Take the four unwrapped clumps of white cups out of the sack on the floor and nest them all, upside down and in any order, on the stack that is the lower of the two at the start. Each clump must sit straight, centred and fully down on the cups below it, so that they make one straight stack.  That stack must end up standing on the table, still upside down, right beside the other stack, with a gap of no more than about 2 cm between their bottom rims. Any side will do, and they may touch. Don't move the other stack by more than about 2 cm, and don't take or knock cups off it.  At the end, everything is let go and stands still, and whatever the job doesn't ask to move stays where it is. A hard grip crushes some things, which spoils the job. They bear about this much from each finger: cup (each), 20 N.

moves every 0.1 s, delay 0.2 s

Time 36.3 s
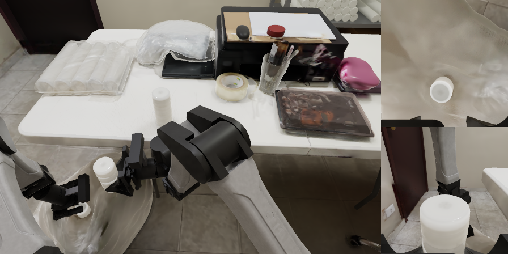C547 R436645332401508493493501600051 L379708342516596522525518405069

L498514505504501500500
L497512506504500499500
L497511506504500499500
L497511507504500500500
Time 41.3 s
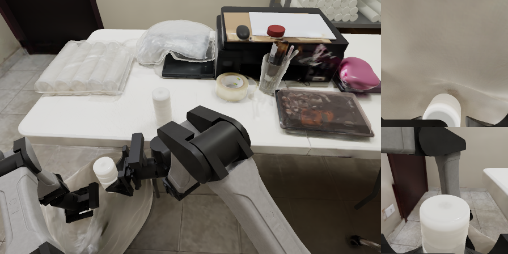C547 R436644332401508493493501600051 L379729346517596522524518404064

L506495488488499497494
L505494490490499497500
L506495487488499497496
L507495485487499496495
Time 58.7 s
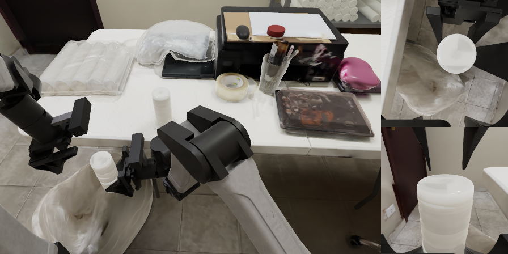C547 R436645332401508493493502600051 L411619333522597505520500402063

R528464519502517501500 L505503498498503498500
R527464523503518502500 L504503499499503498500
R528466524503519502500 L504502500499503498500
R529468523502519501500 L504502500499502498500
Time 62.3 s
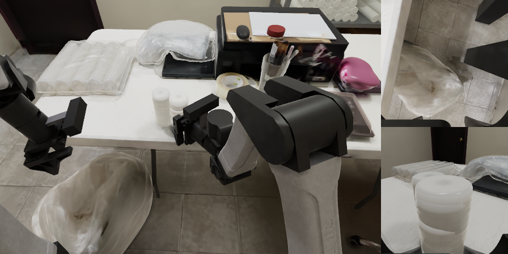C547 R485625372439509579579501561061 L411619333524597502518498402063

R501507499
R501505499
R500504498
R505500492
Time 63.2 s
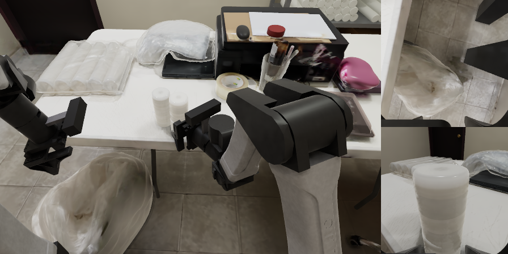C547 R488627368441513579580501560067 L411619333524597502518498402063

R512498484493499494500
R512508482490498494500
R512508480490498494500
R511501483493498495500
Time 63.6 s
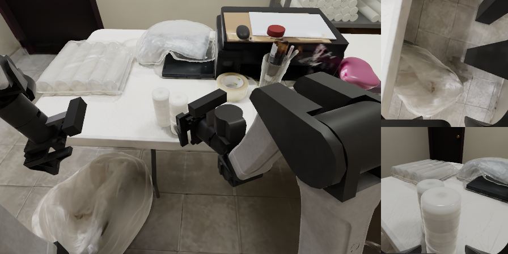C547 R491619365441516580580500559067 L411619333524597502518498402063

R509498485494499496500
R508499485494498496500
R509500485494499496500
R510500485494499496500
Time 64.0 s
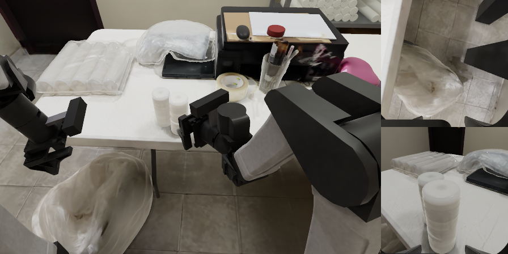C547 R493619362442522578580500559067 L411619333524597502518498402063

R508501487495499497500
R506502489496499498500
R505504491497498498500
R505503491497498499500
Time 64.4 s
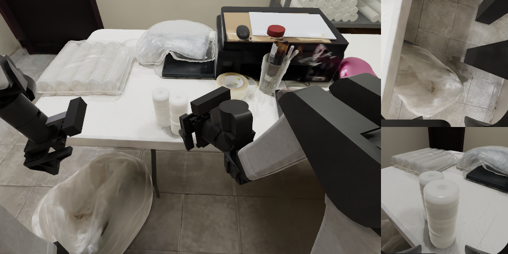C547 R494618360443526578580500559067 L411619333524597502518498402063

R504502492
R504501492
R502500493
R501498496
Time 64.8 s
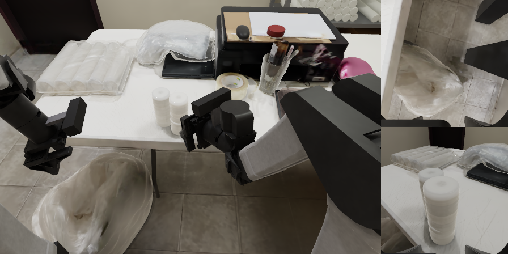C547 R495619359442528577580501560067 L411619333524597502518498402063

R500498499
hold
hold
hold
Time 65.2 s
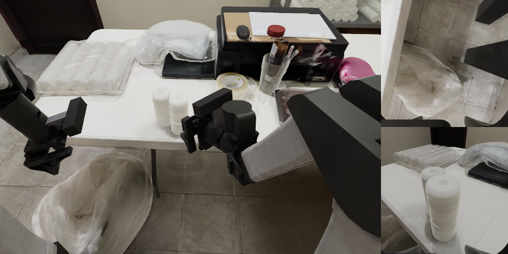C547 R495619358441528576579501561067 L411619333524597502518498402063

hold
hold
hold
hold
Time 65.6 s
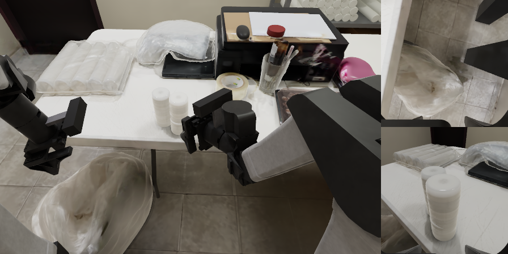C547 R495619358441529576579501561067 L411619333524597502518498402063

hold
hold
hold
hold
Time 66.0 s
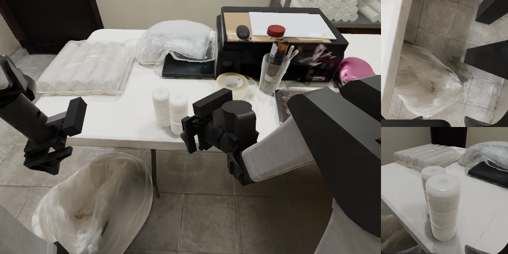C547 R495619358441529576579501561067 L411619333524597502518498402063

hold
hold
hold
hold
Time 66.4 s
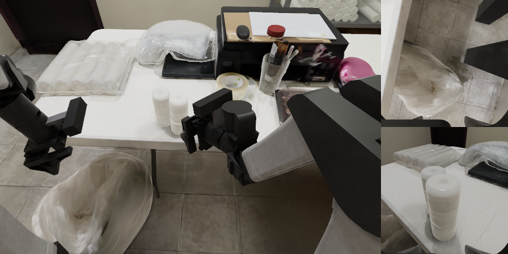C547 R495619358441529576579501561067 L411619333524597502518498402063

done
